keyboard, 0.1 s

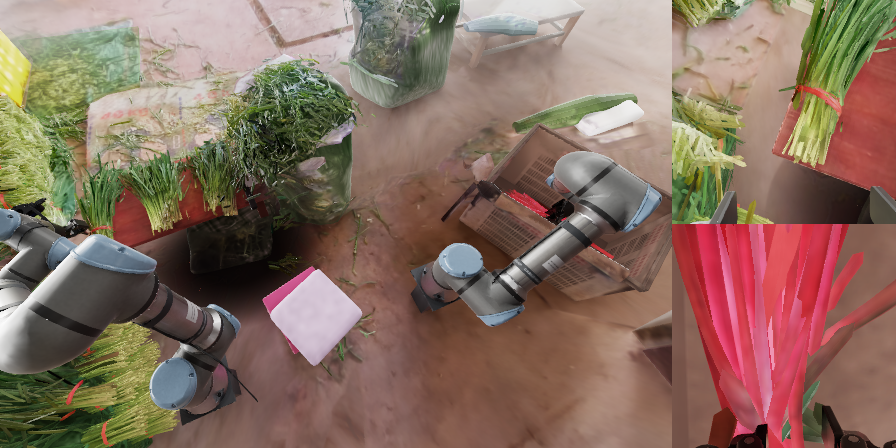R 950 1243 710, -29 94 18, -56 -1 -83, 38. L -858 927 440, -24 93 29, 70 -5 71, 88. Camera 1347, 0 88 48, 100 0 0

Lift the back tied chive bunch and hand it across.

R> f10 x38 L> d9 r11 s24 q3 l1 x1
